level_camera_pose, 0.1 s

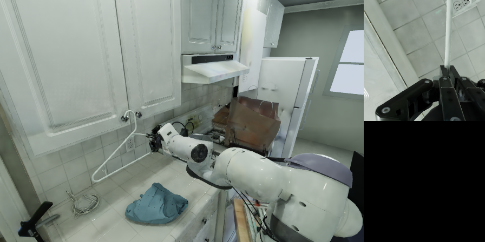R -164 389 749, -67 17 72, -21 89 -41, 7. Camera 777, 0 38 92, 100 0 0
R459597437433517572479589459007

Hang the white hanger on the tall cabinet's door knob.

R453597439431518570479588457000
